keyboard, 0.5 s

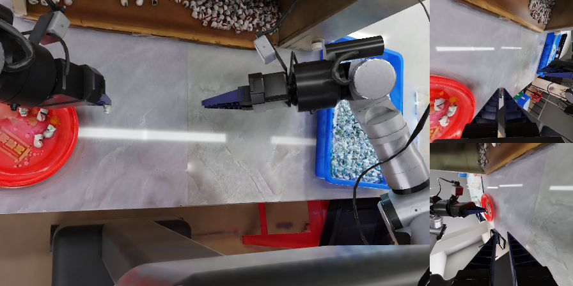R 248 604 145, -84 54 -5, 54 84 3, 25. L 63 633 138, 68 74 6, 73 -68 4, 11. Camera 715, 40 91 10, 92 -40 0

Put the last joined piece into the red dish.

R> a1 s1 L> a115 f26 s31 k1 j21 x11
